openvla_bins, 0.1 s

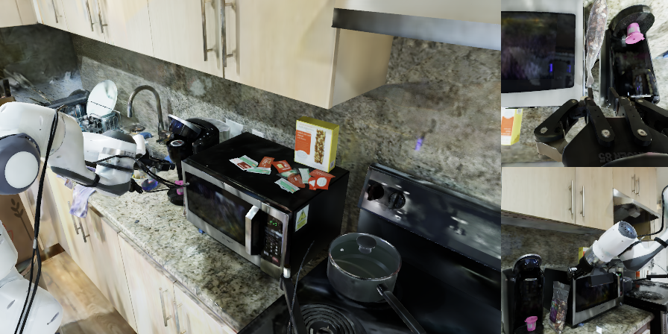R -287 -7 1363, 59 17 79, -72 -33 61, 30. Camera 925, 0 -88 -48

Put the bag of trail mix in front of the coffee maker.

133 127 133 128 128 128 87
